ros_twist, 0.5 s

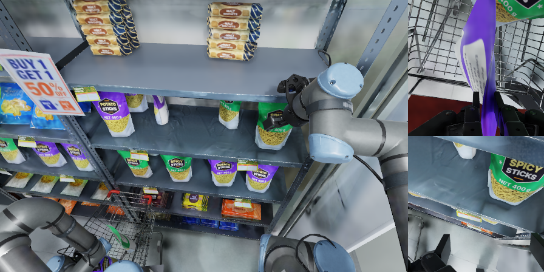R 371 -222 304, 49 4 -87, 13 -99 3, 88. L 182 675 -528, 12 -18 -98, 1 -98 18, 18. Camera -115 59 801, 69 -3 -73, -8 -100 -3

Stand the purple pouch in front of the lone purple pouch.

right_twist: {linear: {x: 0.003, y: 0.082, z: -0.010}, angular: {x: -0.27, y: -0.42, z: 0.96}}
right_gripper: {position: 0.088}
left_twist: {linear: {x: 0.001, y: -0.001, z: 0.291}, angular: {x: 0.00, y: 0.00, z: 0.00}}
left_gripper: {position: 0.000}
